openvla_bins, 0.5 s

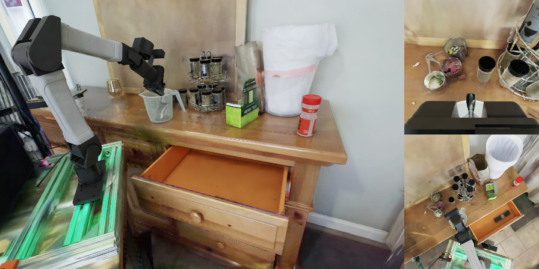R -181 -179 875, 32 18 93, 93 10 -34, 7. Camera 340, -7 -88 -47

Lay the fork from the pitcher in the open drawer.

126 110 120 174 132 111 0
